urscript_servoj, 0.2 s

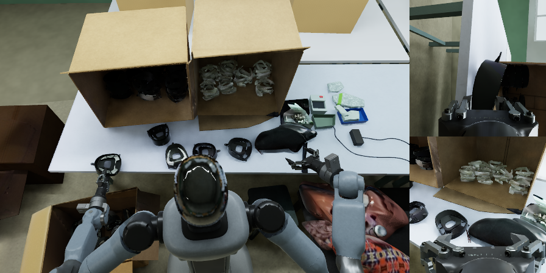R joints -128 51 109 123 50 -34 -51, 306 -451 259, 76 30 -57, 38 -92 3, 103. L joints 113 -33 -47 -99 -150 2 18, 420 509 41, 95 -1 -30, 30 1 95, 40. Camera -189 -1 1303, 52 -4 -85, -11 -99 -2
servoj([-2.2261, 0.8891, 1.9102, 2.1428, 0.8724, -0.5987, -0.8844]) # right
rq_move(0) # right
servoj([1.9779, -0.5679, -0.8267, -1.7340, -2.6095, 0.0327, 0.3086]) # left
rq_move(155) # left

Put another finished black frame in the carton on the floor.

servoj([2.1470, -0.6154, -1.0469, -1.8234, -2.6114, 0.0875, 0.1633]) # left
rq_move(255) # left
